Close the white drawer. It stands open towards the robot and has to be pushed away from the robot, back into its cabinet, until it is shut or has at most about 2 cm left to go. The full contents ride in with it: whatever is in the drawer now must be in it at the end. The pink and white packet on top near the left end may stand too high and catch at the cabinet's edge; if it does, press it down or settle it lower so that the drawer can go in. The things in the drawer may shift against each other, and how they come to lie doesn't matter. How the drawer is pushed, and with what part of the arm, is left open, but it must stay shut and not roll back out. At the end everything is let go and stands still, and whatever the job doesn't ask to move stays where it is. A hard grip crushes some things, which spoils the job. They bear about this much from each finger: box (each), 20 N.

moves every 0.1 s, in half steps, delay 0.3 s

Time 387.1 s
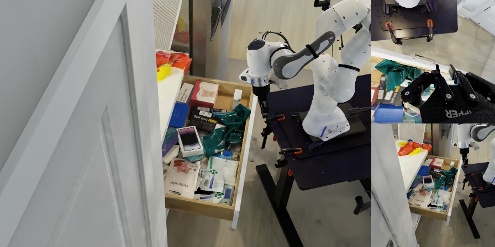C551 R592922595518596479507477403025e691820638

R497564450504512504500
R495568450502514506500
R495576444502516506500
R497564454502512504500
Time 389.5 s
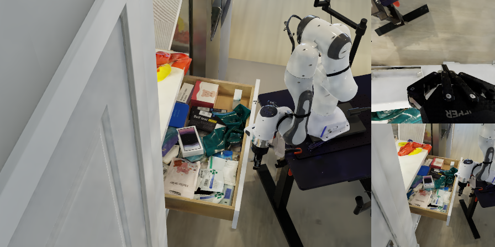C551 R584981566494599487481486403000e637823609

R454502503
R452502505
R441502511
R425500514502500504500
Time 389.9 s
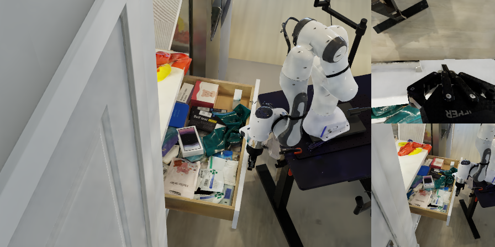C551 R579982566492599487480486403000e634825608

R405500521502500508500
R390500524501500512500
R376500527503500516500
R368498529503500518500
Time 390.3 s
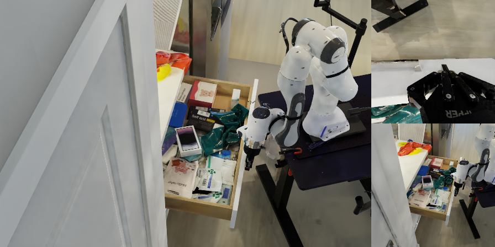C551 R576982567492599488480486403000e632826607

R362498530505500522500
R360498530505500526500
R383498523505498522500
R385498524505498524500
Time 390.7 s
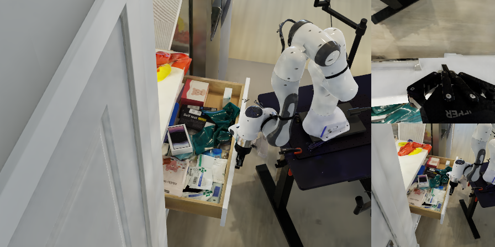C551 R564982569487599489480486403000e629828606

R385498524507498526500
R403498519507496522500
R395498520507496524500
R387498522507496526500
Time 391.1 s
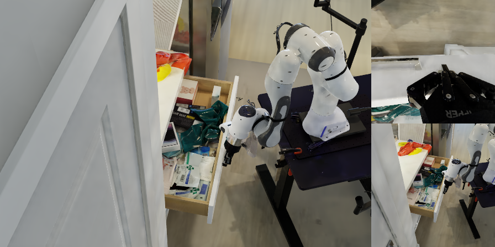C551 R550982572478597491480486403000e625831604

R399498520505498524500
R389496522507498526500
R381496523508496529500
R395496520507496524500
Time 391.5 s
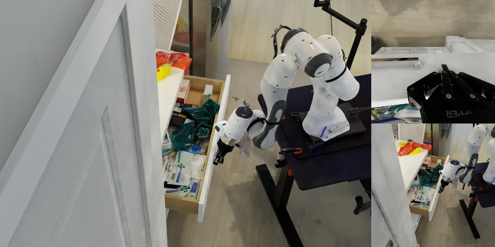C551 R538982575468594493482486403000e621835600

R387494522507496526500
R379494523508496529500
R395494520507496524500
R387494522507498526500
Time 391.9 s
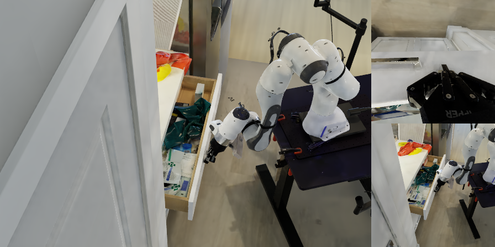C551 R527982577459591495483487402000e618839596

R381492523507498526500
R395492520507498524500
R387492522507496524500
R381492523507496524500
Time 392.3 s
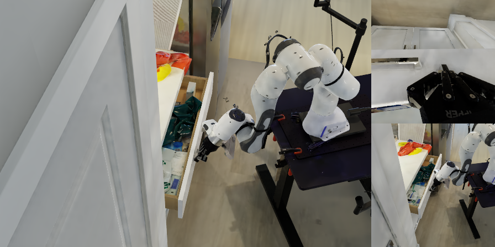C551 R517982579452587496484487402000e614844594

R393492520507498520500
R389490522505498520500
R389490522505498520500
R399490518505496518500
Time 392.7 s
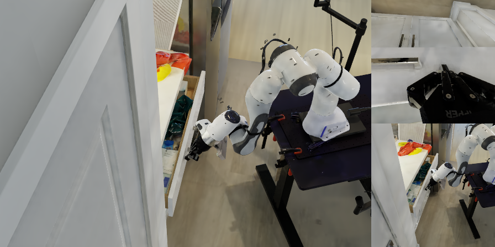C551 R505982582444583498485488402000e610850592

R405490519503496514500
R413490517503496512500
R423490514501498510500
R437490513502496508500
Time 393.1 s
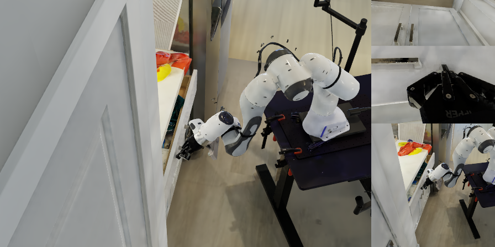C551 R496982584440580500486489402000e607855591

R443492511502496506500
R449492509
R451492509
R456492508
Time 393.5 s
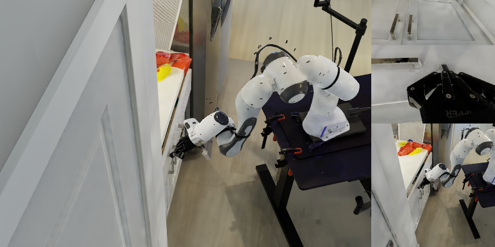C551 R489982586438578500486489402000e604858592

R456492508
R456492508
R456492508
R460492506
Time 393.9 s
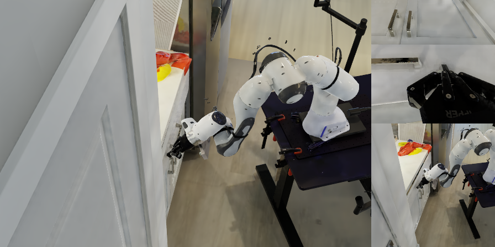C551 R486982586437578500486489402000e602860593

R464492506
R468492504
R472492504
R474492505
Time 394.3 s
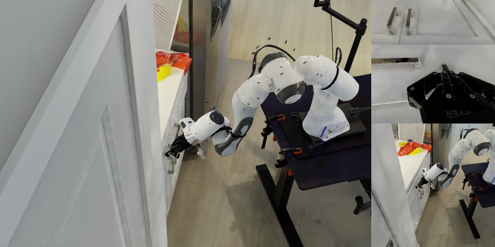C551 R484982587437578500486489402000e602861593

R474492505
R476492503
R478494503
R484494501
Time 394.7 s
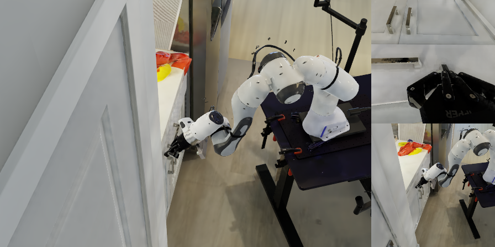C551 R484982587437578500487489402000e601861594

R494498500
hold
hold
R516498495500500498540
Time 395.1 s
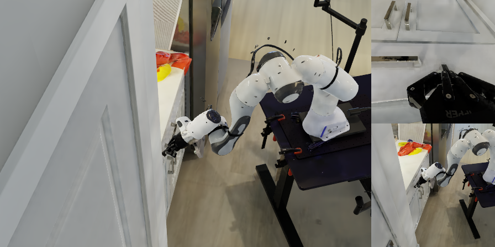C551 R481981587437577499488489401000e600862595

R535496492500500498540
R563486487499502490540
R591478487497502484540
R601476486497502482540
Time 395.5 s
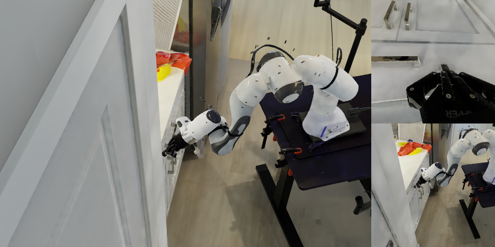C551 R481981586437577499488489401012e601861595

R631456479496502472540
R656440477494502464540
R639450482494502468540
R637434484494500464533
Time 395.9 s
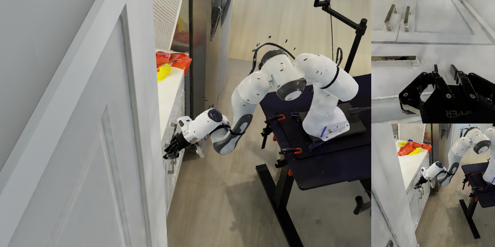C551 R485978585439579498488488401046e604855596

R637428488494500460524
R617448493496500468516
R598468495495500478507
R582496501497500484500
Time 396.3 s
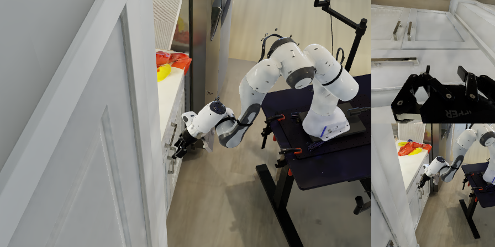C551 R496968582451587496485488402080e611844600

R572518502499500488500
R564524502499500488500
R560522499499502490500
R552516501498502492500
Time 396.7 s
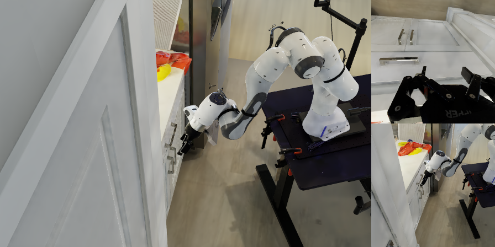C551 R500961581455589495485487402087e617837603

R542510504498502494500
R528504504
R516502503
R504502500
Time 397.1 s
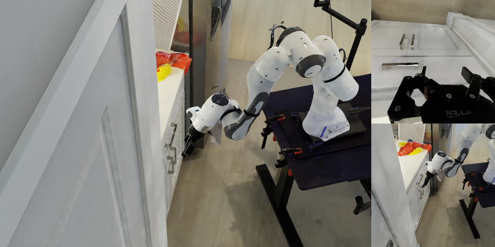C551 R506964581458591494485487402087e618836604

hold
R496504498
R496504498
R496504496
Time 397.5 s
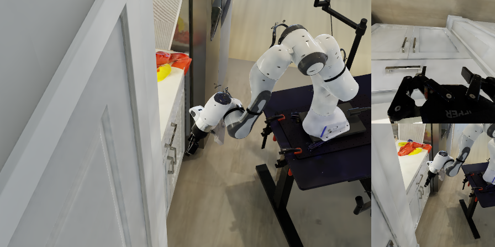C551 R509963581459591494485487402087e619834605

R496504496
R494504498
R494504500
R494504500
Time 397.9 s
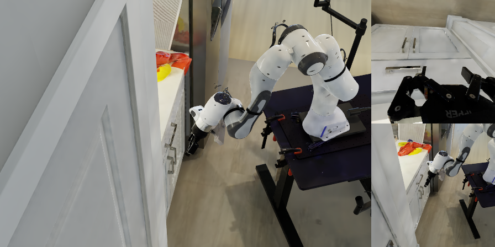C551 R509963581459591494484487402087e619834605

R494504500
R494502500
R494502500
R494500500
R494500502
R496500502
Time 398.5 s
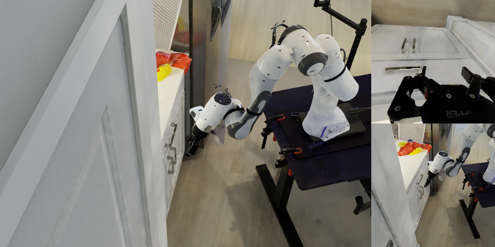C551 R509964581460591494484487402087e619834604

hold
hold
hold
hold
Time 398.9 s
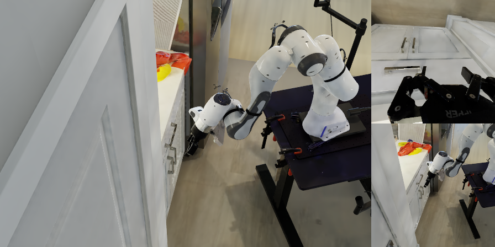C551 R508964581459591494484487402087e619835604

hold
hold
hold
hold
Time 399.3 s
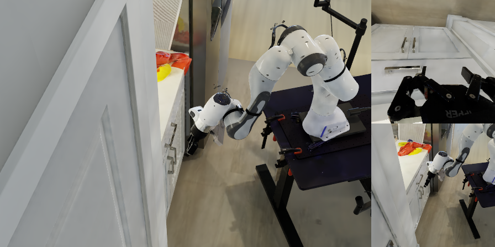C551 R508964581459591494484487402087e619835604

done
